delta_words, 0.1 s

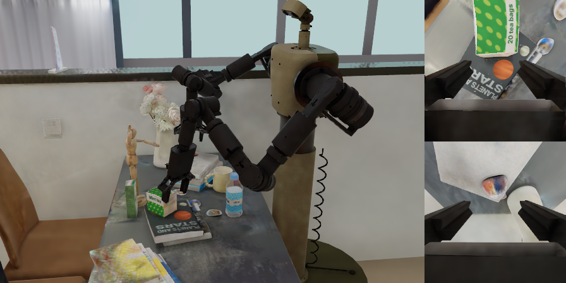R -96 638 1766, -5 89 46, -99 -1 -10, 76. L -131 666 1274, -20 97 16, 63 0 78, 76. Camera 791, 0 34 94, 100 0 0

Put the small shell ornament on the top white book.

R left 7 down 9 near 21 tipnear 3 cw 2 tipleft 1 open 1 L right 2 down 4 near 2 tipaway 0 open 1
